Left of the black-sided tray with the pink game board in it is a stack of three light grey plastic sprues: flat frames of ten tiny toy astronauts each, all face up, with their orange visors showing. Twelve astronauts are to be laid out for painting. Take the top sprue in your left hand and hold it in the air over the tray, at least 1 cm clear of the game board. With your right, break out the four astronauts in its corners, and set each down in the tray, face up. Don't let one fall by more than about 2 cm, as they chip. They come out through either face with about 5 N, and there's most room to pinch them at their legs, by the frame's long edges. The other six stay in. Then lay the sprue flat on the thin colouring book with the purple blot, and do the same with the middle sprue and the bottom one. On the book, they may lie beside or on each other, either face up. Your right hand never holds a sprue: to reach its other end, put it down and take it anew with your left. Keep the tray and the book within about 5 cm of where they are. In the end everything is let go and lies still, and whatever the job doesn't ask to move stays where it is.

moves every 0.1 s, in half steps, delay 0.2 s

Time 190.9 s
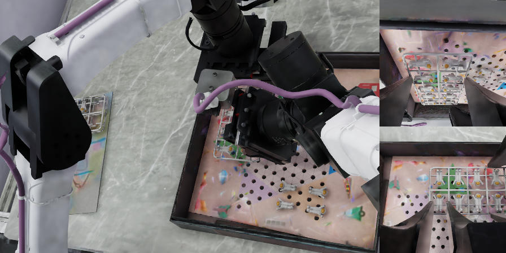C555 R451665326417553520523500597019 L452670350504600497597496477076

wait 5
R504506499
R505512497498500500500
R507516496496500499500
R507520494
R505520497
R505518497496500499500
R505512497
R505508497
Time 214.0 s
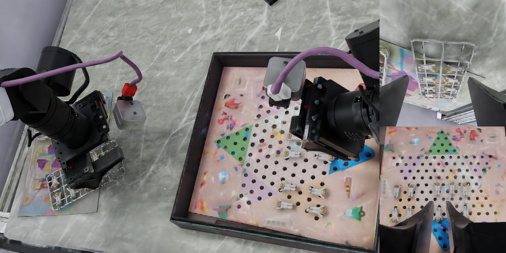C555 R472662324418552524527498596020 L378674335500600500538499408087

L506502501
hold
hold
hold
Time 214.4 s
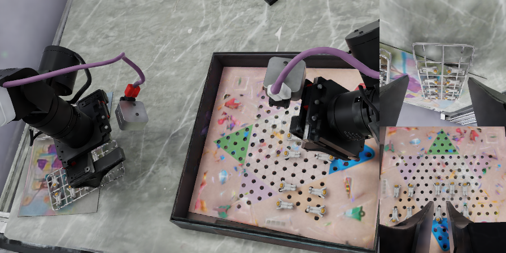C555 R472662324418552524527498596020 L379674335500600500536500407087

hold
hold
hold
hold
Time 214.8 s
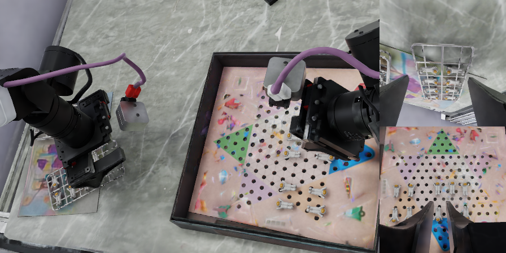C555 R472662324418552524527498596020 L379675335500600499535499406087

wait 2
L500504498499502504500
L497512497498502509500
L497518495496502509500
L493520496494500508500
L490518494496498507500
L490516494495498505500
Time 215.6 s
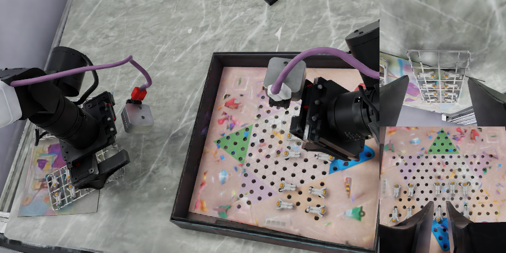C555 R472662324418552524527498596020 L380677334499600496533496406087

L491510496
L491506496
L491504496
L491502498
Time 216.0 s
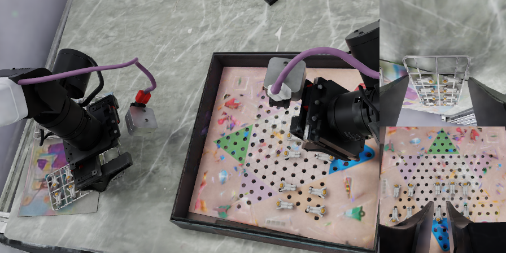C555 R472662324418552524527498596020 L380678334499600495533495406087

L491502496
L491502496
L491502496
L493502498
L494500501
hold
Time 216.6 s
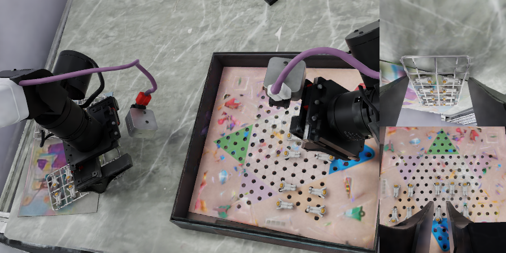C555 R472662324418552524527498596020 L379679334498600494533495406087

hold
hold
hold
L500500500500500500460
L502500500500500500460
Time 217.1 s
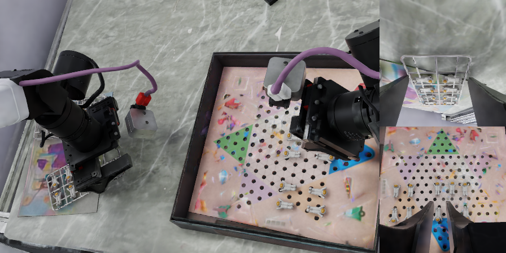C555 R472662324418552524527498596020 L379679334497600495533496406081

L502500500500500500460
L500500500500500500460
L500500500500498500460
L500490502504498499490
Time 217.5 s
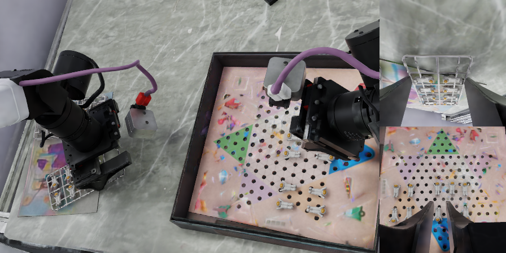C555 R472662324418552524527498596020 L379679334497600495533496406076

L501480506508500498490
L515454509510496498490
L528426512510490498490
L562398520507476496490
L597382528505466497490
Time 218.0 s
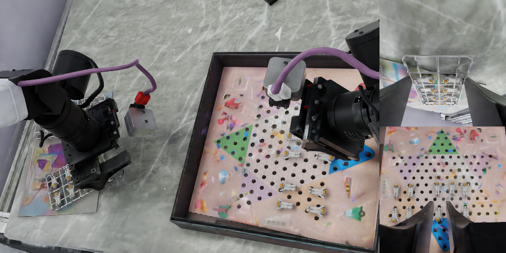C555 R472662324418552524527498596020 L379676334497600496535497407076

L639396528501448496490
L659424517493432496490
L669464510484420496490
L673484509484412496490
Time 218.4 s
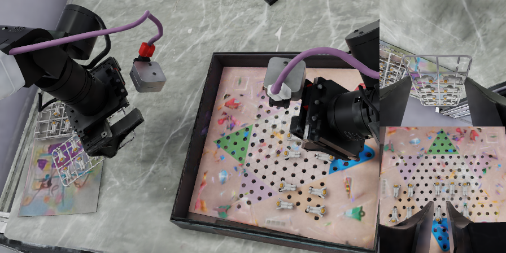C555 R472662324418552524527498596020 L399660343501600502549501413076

L676496512488410495490
L681502515490410494490
R479496499 L670512514492416494490
R458492496 L655522511492422494490
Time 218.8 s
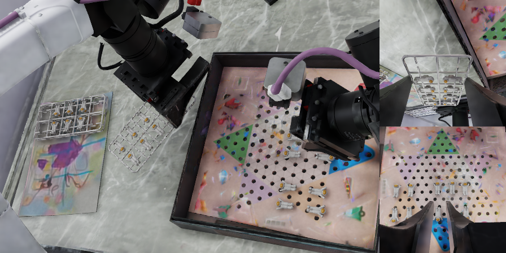C555 R472662324418552524527498596020 L431662349503600498580497440076

R433488496498498500500 L618524504493436496490
R413486499498498500500 L591522500493446498490
R415490513500500500500 L557514496496464499490
R419486530502502501500 L533508494496476499490
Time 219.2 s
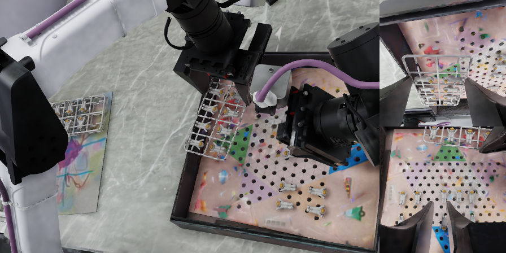C555 R465663320417552519523501597020 L448668351505600498593495464076

R434484541507506502500 L518504491496488501490
R445486542507508502500 L513502493496494501490
R463488536507508502500 L513500493
R477490530506506501500 L511496493
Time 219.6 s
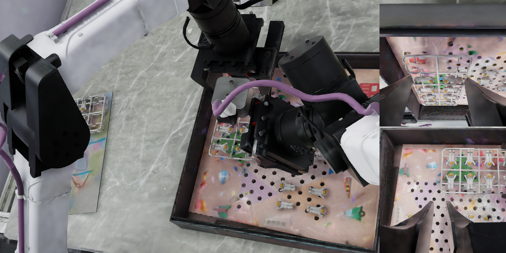C555 R454665321417553517522503598020 L451671351504600496597496474076

R486486526506506501500 L511492493
R490484525508506500500 L511490493
R489480523509504502500 L511490493
R489480523509504502500 L511490493
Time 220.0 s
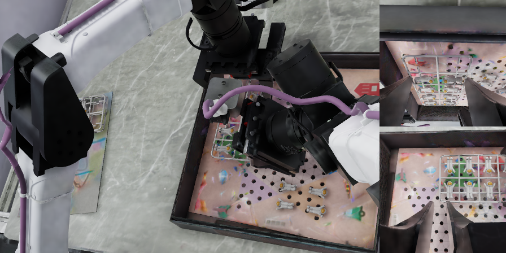C555 R453667322418554517523504597020 L451672351503600496597496475076

R489480521509502502500 L511490493
R489482521506502501500 L509492496
R488482519506502501500 L503496497
R488480519508502500500
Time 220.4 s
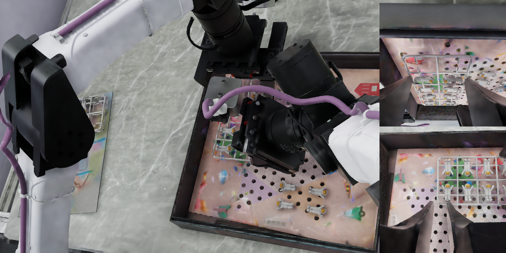C555 R453666322417554518523504597020 L452671351504600496596495474076

R492482516506502501500
R494488510
R499494504
hold
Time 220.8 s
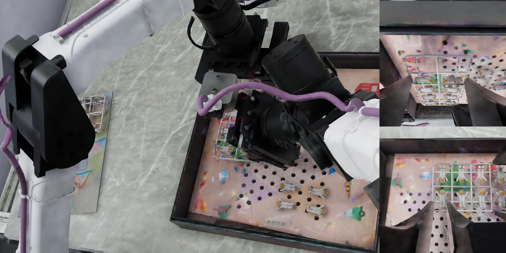C555 R451664325417553520524501597020 L452670350504600495596495474076

hold
hold
hold
R500504500
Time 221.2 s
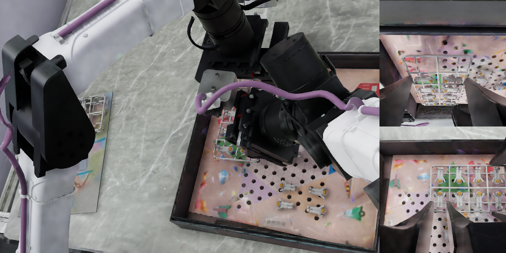C555 R451665325418553520524501597020 L452670350504600495596495474076

R500510500498500499500
R500516500
R500522500496500499500
R500522500
R500520500496500499500
R500512500
R498508500
R500506500
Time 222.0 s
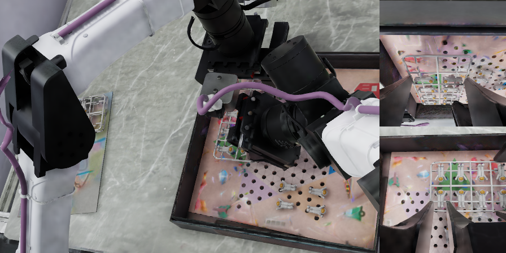C555 R452667325418554519525503597020 L452670350504600495596495474076

R500506500
R498506500
R500508500
R500506500
R500504500
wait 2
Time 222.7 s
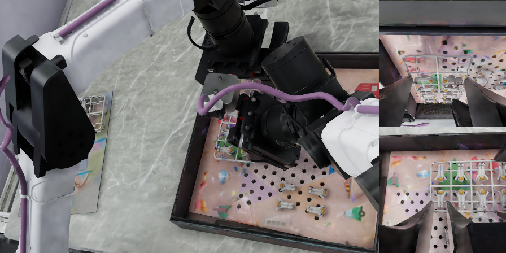C555 R451667325418554519525503597020 L452670350504600496596495474076

R500502500500500500481
R500502500500500500481
R500502498500500500489
R500502498500500500491
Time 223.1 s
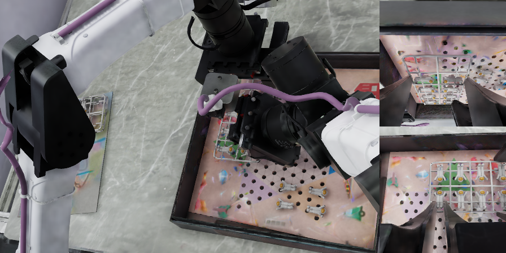C555 R451668325418554519525503597010 L452670350504600496596495474076

R501500498500500500491
R501500498500500500491
R500492498
R500482498502500501491
R501470498500500500491
R501460498
R501448498
R501440498
R513442493
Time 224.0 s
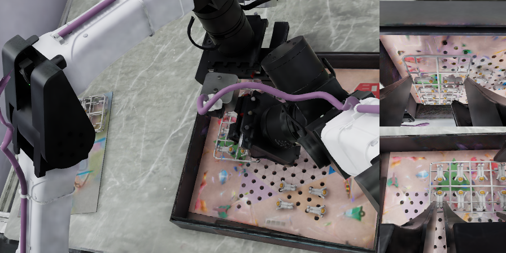C555 R452666325418555519525503597010 L452670350504600495596494474076

R524442490
R552454479 L499500504
R576470467507502502491 L498502507
R580504464507502502491 L495502512505502503490
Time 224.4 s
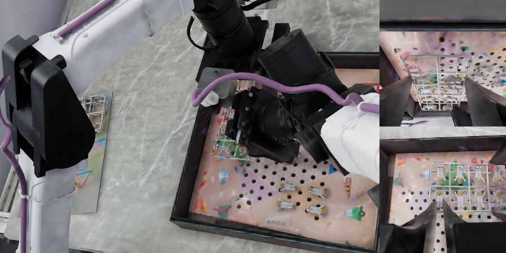C555 R454661323418554519525503597010 L453670349506600493597493475076

R568538467507502502491 L495502505
R532552480509498502491
R514552490509498502491
R507538502509498502491
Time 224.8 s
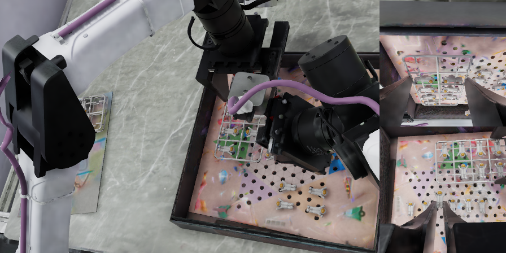C555 R463667318419554522528503596010 L453670350504600496597495474076

R506528507504498501491
R507520504
R506516501500498500491
R508512498
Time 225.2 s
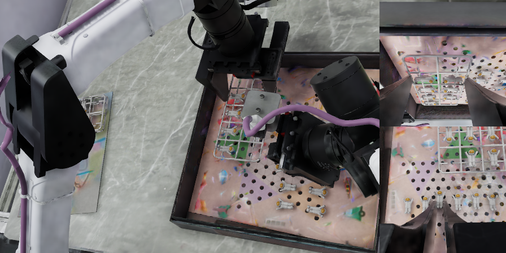C555 R463671318419554522528502596010 L452670350504600496596495474076

R509512496
R509510496
R509508496
R509508496
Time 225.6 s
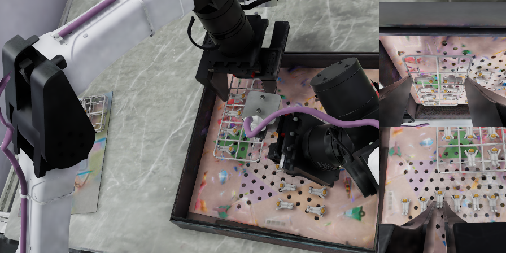C555 R463672319419554523528502596010 L453670350504600496596495474076

R509508496
R509508494
R509506496
R505504497
hold
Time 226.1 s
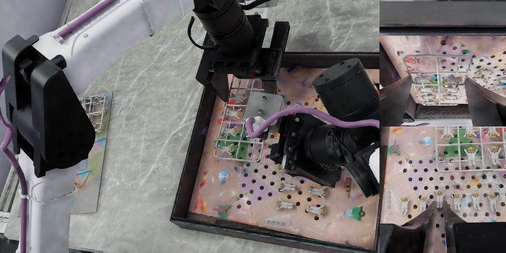C555 R464673318419554522528502596010 L453670350505600495596494474076

hold
hold
R501502498498500499514
R501502498498502499509
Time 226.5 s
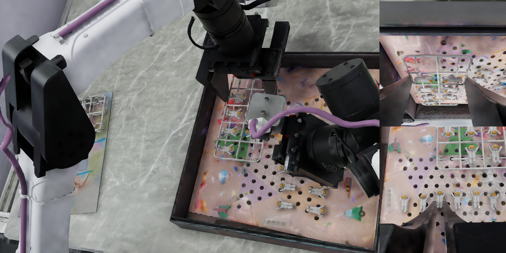C555 R464673318419554522527502596010 L453670350505600495596494474076

R501502498498502499508
hold
hold
hold
